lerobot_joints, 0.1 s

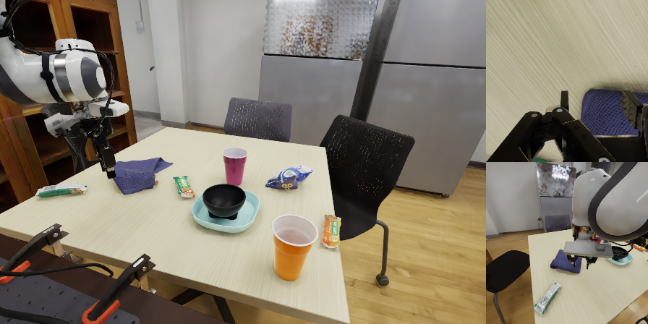R joints 21 31 4 -130 -15 159 66, 465 221 95, 0 -5 -100, 49 87 -5, 58. Camera 1 -341 440, 86 27 -43, 32 -95 4
{"j1.pos": 20.7, "j2.pos": 31.5, "j3.pos": 3.6, "j4.pos": -130.0, "j5.pos": -14.9, "j6.pos": 159.3, "j7.pos": 65.7, "grip.pos": 66}

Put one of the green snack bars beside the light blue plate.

{"j1.pos": 26.1, "j2.pos": 33.1, "j3.pos": 3.4, "j4.pos": -127.2, "j5.pos": -12.1, "j6.pos": 156.9, "j7.pos": 74.7, "grip.pos": 77}
